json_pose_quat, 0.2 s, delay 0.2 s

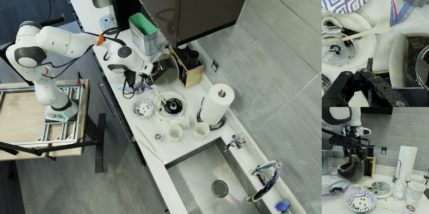R 602 68 189, 34 14 -93, -27 96 5, 69. Camera 625 -707 1307, 2 46 -89, 100 -6 0
{"arm": {"position": [0.602, 0.068, 0.189], "rotation": [0.181, -0.128, 0.974, 0.048], "gripper": 0.069}}

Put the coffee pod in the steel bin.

{"arm": {"position": [0.604, -0.009, 0.168], "rotation": [0.155, -0.097, 0.982, 0.036], "gripper": 0.068}}
